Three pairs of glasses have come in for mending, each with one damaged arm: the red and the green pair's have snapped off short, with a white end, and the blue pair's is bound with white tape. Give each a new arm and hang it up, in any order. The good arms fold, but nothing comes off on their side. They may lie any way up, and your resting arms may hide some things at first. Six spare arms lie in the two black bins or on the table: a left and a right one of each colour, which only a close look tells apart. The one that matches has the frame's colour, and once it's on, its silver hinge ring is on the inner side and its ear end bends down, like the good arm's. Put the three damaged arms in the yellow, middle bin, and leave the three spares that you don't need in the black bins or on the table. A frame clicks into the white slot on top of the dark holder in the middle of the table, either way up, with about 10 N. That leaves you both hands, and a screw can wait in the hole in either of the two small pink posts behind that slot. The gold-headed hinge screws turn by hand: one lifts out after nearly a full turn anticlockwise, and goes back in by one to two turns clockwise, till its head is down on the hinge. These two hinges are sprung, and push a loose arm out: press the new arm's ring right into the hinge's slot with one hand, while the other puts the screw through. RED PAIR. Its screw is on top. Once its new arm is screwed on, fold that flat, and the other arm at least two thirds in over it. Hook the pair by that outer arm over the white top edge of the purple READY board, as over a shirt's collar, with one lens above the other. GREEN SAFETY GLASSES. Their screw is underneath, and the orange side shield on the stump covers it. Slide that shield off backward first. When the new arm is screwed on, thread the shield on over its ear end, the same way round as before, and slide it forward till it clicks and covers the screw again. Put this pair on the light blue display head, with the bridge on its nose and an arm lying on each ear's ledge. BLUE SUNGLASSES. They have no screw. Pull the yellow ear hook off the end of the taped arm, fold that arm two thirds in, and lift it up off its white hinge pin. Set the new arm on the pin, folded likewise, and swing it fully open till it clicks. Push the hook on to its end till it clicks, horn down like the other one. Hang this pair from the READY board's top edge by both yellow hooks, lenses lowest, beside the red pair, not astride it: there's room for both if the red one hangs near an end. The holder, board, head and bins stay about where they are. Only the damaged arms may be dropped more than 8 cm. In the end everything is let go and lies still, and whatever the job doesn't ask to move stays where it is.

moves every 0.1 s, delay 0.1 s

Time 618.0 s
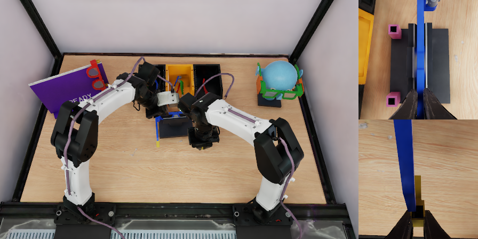C560 R523722348502600491599499510011 L492717382551586505510501400007

R498499504 L477541481488499515500
R499499503 L477541481488499515500
R499499503 L477541481488499515500
R499499503 L477541481488499515500
R499499503 L477541481488499515500
R499499502 L477541481488499514500
R499499502 L477541482488499514500
R499499502 L477541481488499515500
R499499503 L477541481488499515500
R499501500503500501491 L477541481488499515500
R498503498504500501491 L477541481488499514500
R498505496506500502491 L477541481488499514500
R498504494507501502491 L477541481488499515500
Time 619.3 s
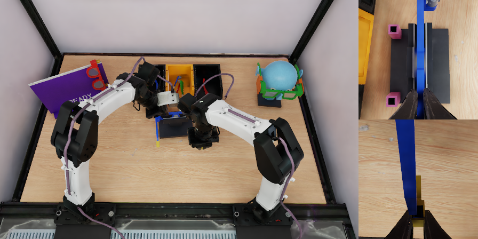C560 R523723348502600492599499511011 L492717382551586505510501400007

R499499495506501502490 L477541481488499515500
R499496497504501502491 L477541481488499515500
R501497498 L477541481488499515500
R503498496 L477541481488499515500
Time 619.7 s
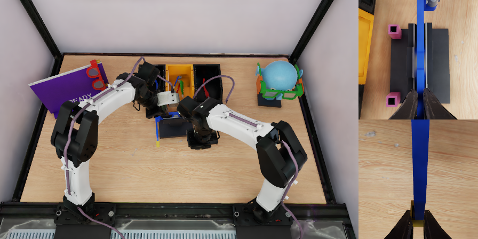C560 R522723349500600498599501512011 L492717382551586505510501400007

R503498496 L477541481488499515500
R503498496 L477541482488499514500
R503498496 L477541482488499514500
R503498496 L477541482488499514500
R503498496 L477541481488499515500
R503499496 L477541481488499515500
R502500496 L477541481488499515500
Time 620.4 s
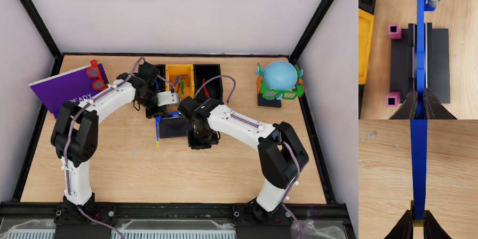C560 R522723349499600499599501511011 L492717382551586505510501400007

R502501496 L477541481488499515500
R501501497 L477541481488499514500
R501501497 L477541481488499514500
R501501497 L477541482488499514500
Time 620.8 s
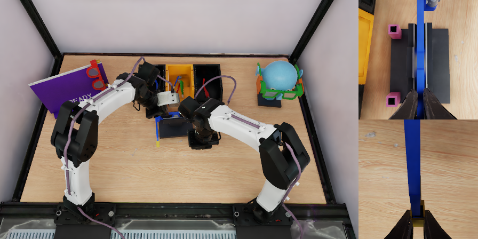C560 R522723348499600500599501510011 L492717382551586505510501400007

R500501498 L477541481488499515500
R500501498 L477541481488499515500
L477541481488499515500
L477541481488499515500
L477541481488499515500
L477541481488499515500
R500499501498501499491 L477541481488499514500
R500497503497502499490 L477541481488499514500
R499496506497502499491 L477541481488499514500
R497495510 L477541481488499515500
R496494512 L477541481488499515500
R496495510 L477541481488499515500
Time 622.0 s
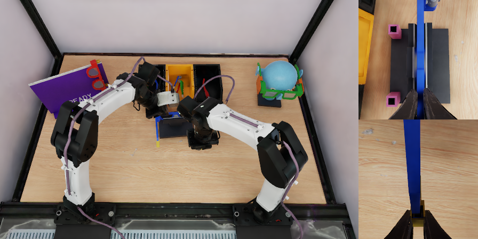C560 R522722348501600497599500510011 L492717382551586505510501400007

R498496508 L477541481488499515500
R498497507 L477541481488499515500
R498498507 L477541481488499515500
R498498507 L477541481488499515500
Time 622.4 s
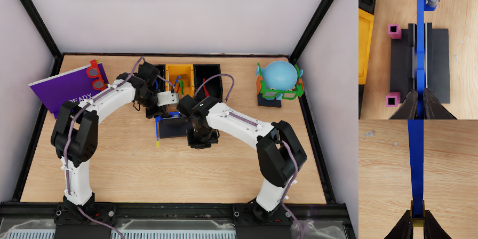C560 R522722349501600497599499510011 L492717382551586505510501400007

R498498507 L477541482488499514500
R498498507 L477541482488499514500
R498498504 L477541482488499514500
R498499501 L477541481488499515500
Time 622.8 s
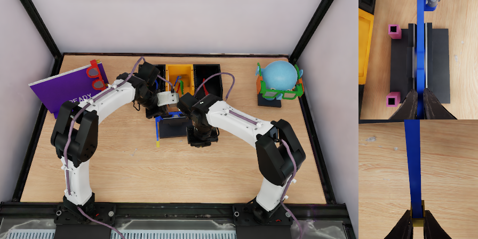C560 R522722350500600497600500508011 L492717382551586505510501400007

L477541481488499515500
L477541481488499515500
L477541481488499514500
L477541481488499514500
R497496512505499501491 L477541481488499515500
R494493524510499503491 L476542481487499515500
R490488533514500505491 L477542475485499515500
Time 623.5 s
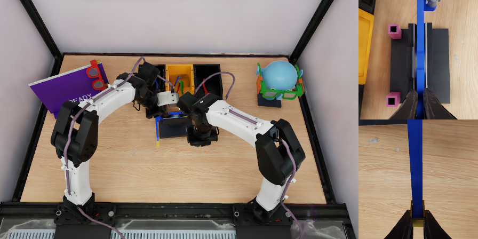C560 R521721351500600497600500509011 L492717382551586505510501400007

R488485542518501506491 L477543470483500515500
R486482550522502507490 L478544466482501515500
R485481552523503507490 L478544462480501515500
R484480554524503508491 L478544461480502515500
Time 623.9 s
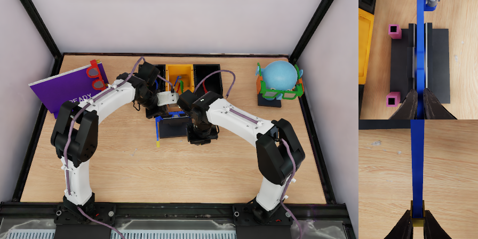C560 R521720352499600498599501510011 L492717382551586505510500400007

R482478558526503509490 L478544458478502515500
R481476562528504509491 L478545455477502515500
R480474565530504510491 L478545454477502515500
R480473567531504510490 L478545452476503515500
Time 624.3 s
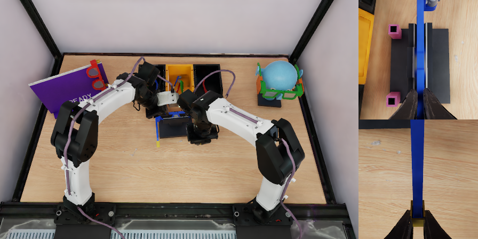C560 R521720352500600497599500511011 L492717382551586506510500401007

R480473566531504510491 L478545452476503515500
R480474566531504510491 L478545452476503515500
R480474566531504510491 L478545452476503515500
R479474566531504510490 L478545452476503515500
R479474566531504510491 L478545452476503515500
R479474566531504510490 L478545452476503515500
R479474566531504510491 L478545452476503515500
R479474566531504510491 L478545452476503515500
R479474566531505510490 L478545452476503515500
R479474566531504510490 L478545452476503515500
R479474566531504510490 L478545452476503515500
R479474566531504510490 L478545452476503515500
R479474566531505510490 L478545452476503515500
R500500500500500500490 L500500500500500500500
hold
L500500499
R499499504 L498502498
R499499504 L498502498
R488485538518503506491 L486523488493500509500
R477470572534505512491 L474545477487500517500
R477467575536505512491 L475544477487500516500
R476464579538506513491 L475543477487500516500
R476465577537505513491 L476543478487501516500
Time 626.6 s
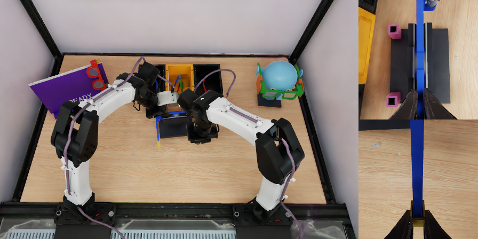C560 R521720353500600498599500510011 L492717382551586506511500401007

R476465575536505513490 L475543478487501516500
R476465573536505512491 L476542477487502516500
R476465573536505512491 L475543477487502516500
R476465573536505512491 L475543477487502516500
R476465573536505512491 L476542477487502516500
R476465573536505512491 L476543477487502516500
R476465573536505512491 L475542477487502516500
R476465573535505512490 L475543477487502516500
R476465573535505512490 L476542477487502516500
R476465573535505512490 L476542477487502516500
R476465572535505512490 L475543476487502516500
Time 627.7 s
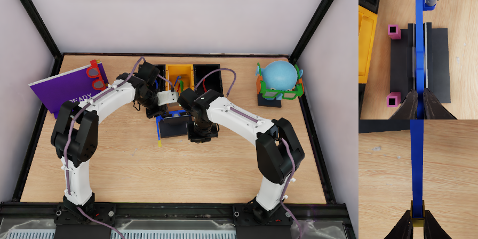C560 R521719354499600499599501510011 L492717383551586507513500401007

R476465572535505512491 L475542476487503516500
R476466572535505512490 L475543476487503516500
R476466572535505512490 L476542476487503516500
R476466572535505512490 L475542476487503516500
R476466572535505512490 L475542476487503516500
R476466571535505512490 L475542476487503516500
R476466572535505512490 L475543476487503516500
R476466572535505512491 L475542476487503516500
R476466571535505512490 L475542476487503516500
R476466571535505512490 L475542476487503516500
R476466571535505512490 L475542476487503516500
R500500500500500500491 L500500500500500500500
hold
L499501499
R499499503 L498501498
R499498503 L498501498
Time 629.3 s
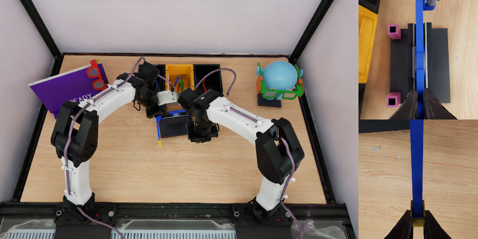C560 R521720354500600499599500510011 L492717383551586507513500401007

R492489528513500505491 L486523487493502509500
R485480553524499509491 L474545475487504517500
R489486541518499507491 L474544476487504517500
R492492528512499505491 L475543476488504516500
R494496520509500504491 L475542477488504516500
R496499511505500502490 L475542477488504516500
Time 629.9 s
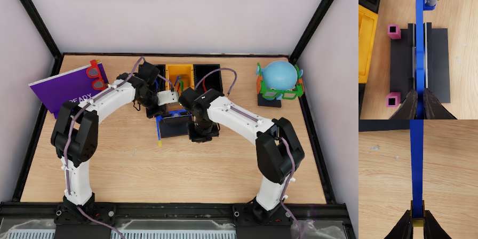C560 R522720354500600498599500513011 L492717383551586507513500401007

R496499512505500502491 L475542477488504516500
R496499512506500502491 L475542477488504516500
R496499512506500503490 L475542477488504516500
R496499512506500503490 L475542477488504516500
R496499512506500502490 L475542477488504516500
R496499512506500502490 L475542477488504516500
R496499512505500502490 L475542477488504516500
R496499512505500502490 L475542477488504516500
R495499517507500503490 L475542477488504516500
R494498522510500504490 L475542477488503516500
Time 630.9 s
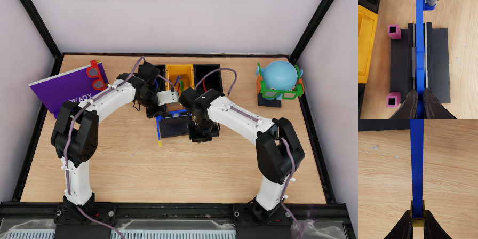C560 R522720354500600498599500513011 L492717383551586507513500401007

R491495530513500505490 L475543472486504516500
R488492536516501506490 L476543469485505516500
R486490540518502507491 L476544466484505516500
R485488544520503508490 L476544464483505516500
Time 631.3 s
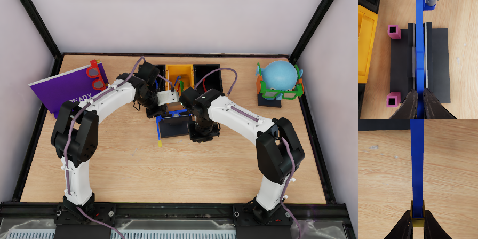C560 R523720354500600498599500515011 L492717383551586507513500401007

R483486547522503508490 L476544462482505516500
R482485550523503509490 L476545460481506516500
R481483552524503509490 L476545458480506516500
R481483553525503509490 L476545457480506516500
R480481555526503510490 L476545456479506516500
R479480558527504510490 L477545454479506516500
R479479560528504511491 L477545453478506516500
R479479559528504511491 L476545453478506516500
R478479559528503511491 L476545453478506516500
R479479559528504510490 L476545453478506516500
R478479559528504510491 L476545453478506516500
R479479559528504510491 L476545453478506516500
R479479559528504510490 L476545453478506516500
R479479559528504510491 L477545453478506516500
R479479559528504510490 L477545453478506516500
R482483548523503509490 L476545459481506516500
R486487537518502507490 L475544466483505516500
R489492526512502505491 L475543470485504516500
R493496516508501503491 L475542475487504516500
R496499508504501502491 L476541477488504515500
R499502499500500500491 L477539479489504515500
R499502500500500500518 L479536481490504514500
R499502500500501500518 L481532482491504512500
R499501500500501500517 L484527485493504511500
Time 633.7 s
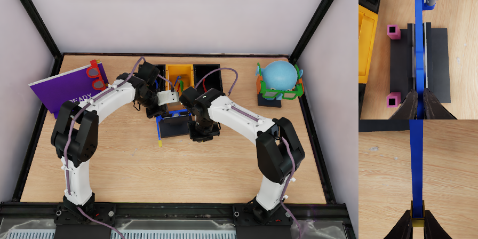C560 R522720356499600500599501514019 L492717383551586507513500401007

R504502492497500498500 L487522488494504509500
R506493487495500497500 L489518490496505508500
R507486485494500496500 L491515491497505506500
R508481484493500497500 L492512493497505506500
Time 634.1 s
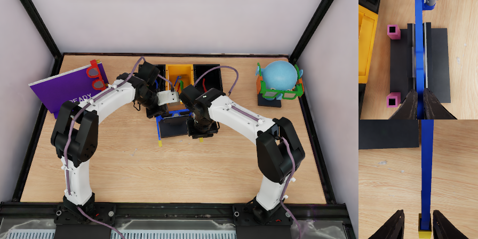C560 R521719359496600505599503514028 L492717383551586507513500401007

R507482484494500497500 L492513492497505506500
R509484482493500496500 L493511492497505505500
R510485481493500496500 L494509493498505505500
R509484482493500496500 L494508494498505504500
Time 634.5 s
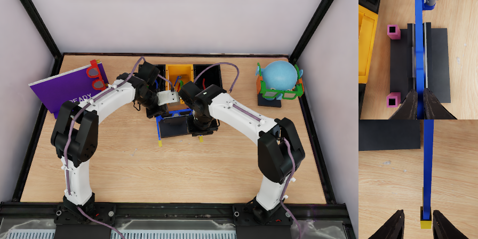C560 R520716359496600505599503514028 L492717383551586507513500401007

R509484483494500497500 L495506494499505504500
R509484483494500497500 L496505495499505503500
R509485482494500497500 L497503496500505503500
R509484483494500497500 L497502496500505503500
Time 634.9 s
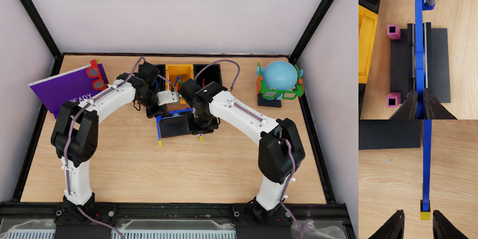C560 R520713359497600505599503514028 L492717383551586507513500401007

R509487483494500497500 L497502496500505503500
R509490483494500497500 L497502496500505503500
R509493483494500497500 L497502496500505503500
R509493483494500497500 L497502496500505503500
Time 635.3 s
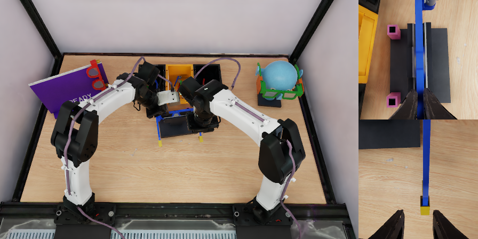C560 R520711359497600505599503514028 L492717383551586507513500401007

R508493484494500497500 L497502496500505503500
R508493484494500497500 L497502496500504502500
R507494485495500498500 L498502497499503502500
R506496487495500498500 L498502497
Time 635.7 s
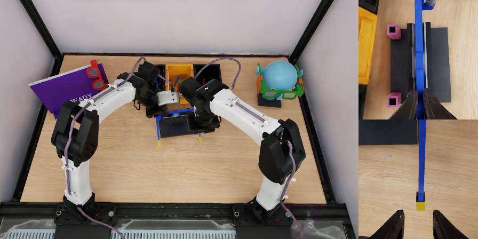C560 R521710358498600503599502514028 L492717383550586507510501401007

R504498490496500499500 L498501497
R501501493497500499500 L498502497
R499502496 L498502497
R498502499 L499501497
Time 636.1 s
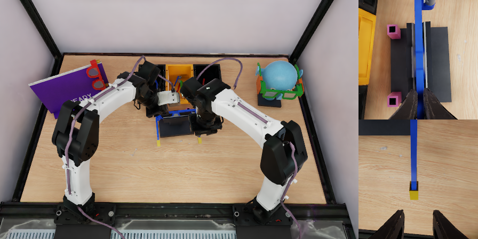C560 R523708355499600500599501514028 L492717383550586506509502400007

R499502501 L499501497
R499502501 L499502497
R499502501 L499501497
R499502501 L499501497
R500502501 L499501497
R500502501 L499501497
R500502501 L499501497
L499501497
L499501497
L499501497
L499501497
L499501497
L499501498
R498508500499502499500 L497504496
R496514500499503499500 L496506495498500502500
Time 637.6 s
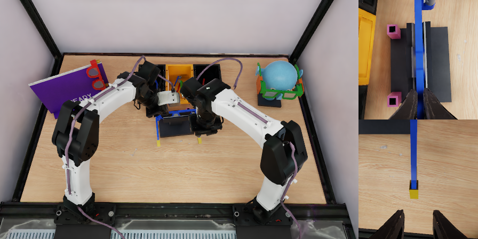C560 R523708355499600500599501514028 L492717383550586506509502400007

R496519500499503499500 L495508494497500502500
R496524499499503499500 L494511493496499503500
R496524499 L492513492495499504500
R495522500 L491515490495499505500
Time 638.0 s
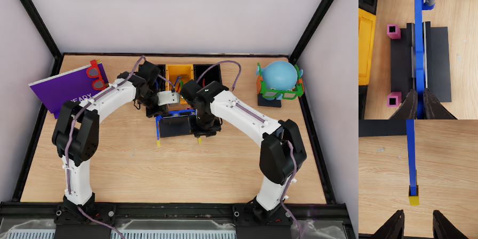C560 R523712355500600499599501510028 L492717383550586506509502400007

R495521501 L490517489494499506500
R496520501 L489519488493499506500
R497521500 L487522487493499507500
R497521499 L486524486492499508500
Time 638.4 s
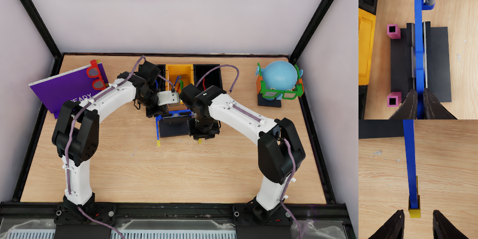C560 R522717355499600500600501509028 L492717383550586506509502400007

R497516499 L485526485491499509500
R497511499 L484528484491499509500
R497507499 L482530483490498510500
R498506498 L481533481489498511500
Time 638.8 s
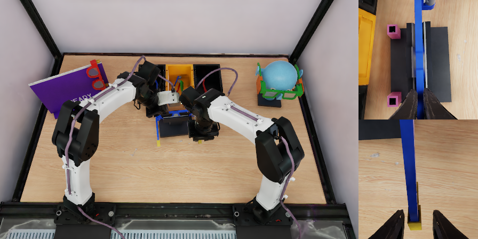C560 R522720356499600500600501509028 L492717383550586506509502400007

R499506497 L480535480489498512500
R499506497 L479537479488498513500
R500504498498500499480 L477540478487498513500
R500502499499500499480 L476542477487498514500
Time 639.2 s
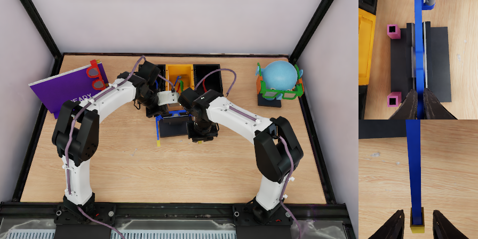C560 R521722355499600500600501510025 L492717383550586506509502400007

R501500500500500499488 L476542477487498514500
L476541477487498514500
L476541477487498514500
L476541477487498514500
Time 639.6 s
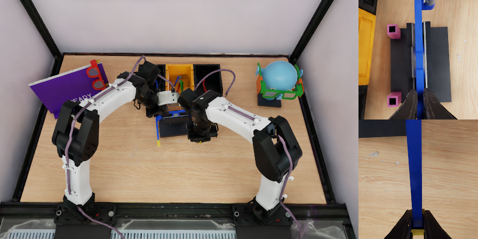C560 R521722355500600499600500510011 L492717383550586506509502400007

L476541477487498514500
L476541477487498514500
L476542477487498514500
L476541477487498514500
L476541477487498514500
L476541477487498514500
L476541477487498514500
L476542477487498514500
L476541477487498514500
L476541477487498514500
L476541477487498514500
L476542477487498514500
L476541477487498514500
L476541477487498514500
L476541477487498514500
L476542477487498514500
L476542477487498514500
L476541477487498514500
L476541477487498514500
L476542477487498514500
L476541477487498514500
L476541477487498514500
L476541477487498514500
R497495511504500502500 L476541477487498514500
R494492521507501503500 L476542477487498514500
R491489529511501504500 L476542474485498514500
R490489534513501505500 L476542472485498514500
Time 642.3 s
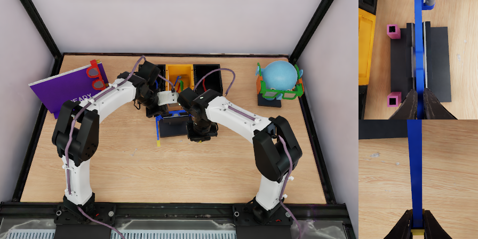C560 R521721356500600500600500510011 L492717383550586506509502400007

R489492534513501505500 L476542471484499514500
R488489539515502506500 L476543468483499514500
R486488543517502507500 L476543466482499514500
R485487546519502507500 L477543465482499514500
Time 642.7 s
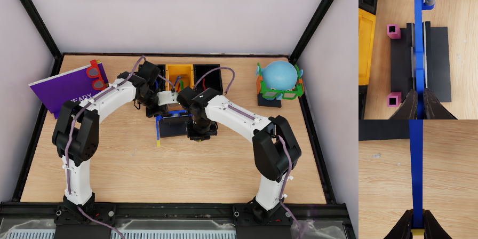C560 R521720356501600499599499510011 L492717383550586506509502400007

R485487547520502508500 L477544464481499514500
R484485550521502508500 L477544463481499514500
R484484553522502509500 L477544462480500514500
R483483555523503509500 L477544460480500514500
R482482556523503509500 L477544460480500514500
R483483556522502509500 L477544460480500514500
R483484556520502509500 L477544460480500514500
R483484556522502509500 L477544460480500514500
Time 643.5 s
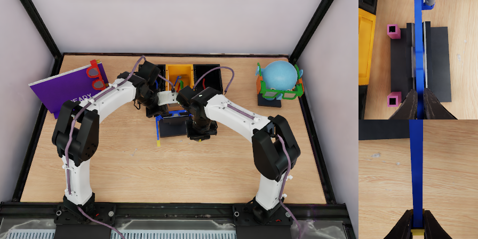C560 R521720356502600499599499510011 L492717383550586506509502400007

R482483556524503510500 L477544460480500514500
R482484556525503511500 L477544460480500514500
R482484556525503511500 L477544460480500514500
R482484556525503511500 L477544460480500514500
R482484556525503511500 L477544460480500514500
R482484556525503511500 L477544460480500514500
R482484556525503511500 L477544460480500514500
R482484556525503511500 L477544460480500514500
R482484556525503511500 L477544460480500514500
R485488546522502509500 L476543465482499514500
R488492536518502508500 L476543470484499514500
R491495526513501506500 L476542474485498514500
R494499517509501505500 L476542477487498514500
R497502509505500503500 L476542477487498514500
R500504501502500502500 L476542477486498514500
R499504501502500502517 L476542477486498514500
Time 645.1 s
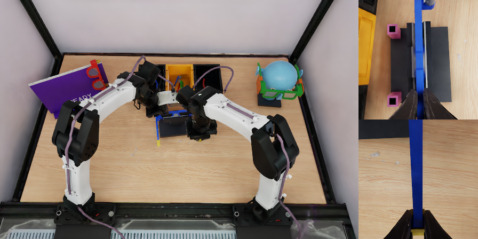C560 R521720356502600498599498510011 L492717383550587506509502400007

R499504502502500502517 L476542477486498514500
R500503502502500502514 L476542477487498514500
R502503499 L476542477486498514500
R503503498 L476542477486498514500
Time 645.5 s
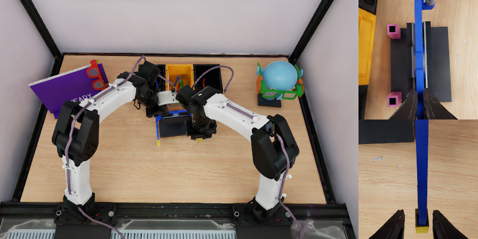C560 R521720357501600499599499510028 L492717383550587506509502400007

R503503497 L476541477487498514500
R503502497 L476541477487498514500
R501501498 L476542477486498514500
R500490499 L476542477486498514500
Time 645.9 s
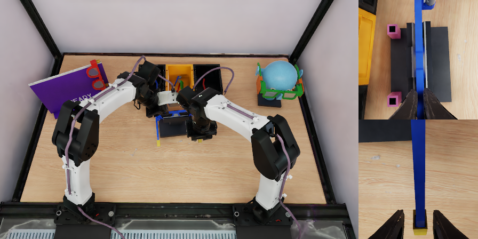C560 R521721356501600500599499510028 L492717383550587506509502400007

R500483500 L476542477486498514500
R500478499 L476541477487498514500
R499479500 L476542477486498514500
R500479500 L476542477486498514500
